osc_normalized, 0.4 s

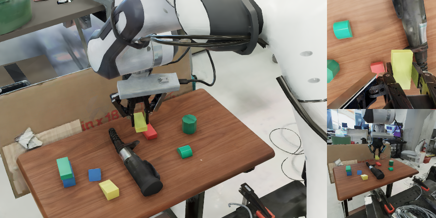R 619 35 99, -1 0 -100, 23 97 0, 29. Camera -187 406 839, 69 -38 -62, -48 -88 0

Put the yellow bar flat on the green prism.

[0.009, -0.665, -0.005, 0.000, 0.000, 0.000, 0.99]
